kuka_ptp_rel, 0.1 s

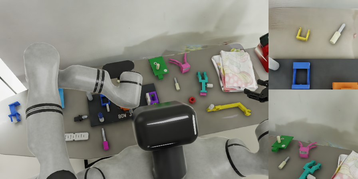R joints -17 103 -20 -99 -92 -108 119, 243 -418 151, 77 31 -55, 37 -93 0, 62. L joints -93 -86 155 104 110 76 -289, 325 42 61, 35 0 -94, 2 -100 0, 39. Camera -61 85 870, 47 -9 -88, -20 -98 0

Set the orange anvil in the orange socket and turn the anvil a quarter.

L: PTP_REL {A1 0.24, A2 -0.28, A3 0.27, A4 -0.12, A5 0.44, A6 -0.19, A7 -0.08}
L: GRIP(0.0)
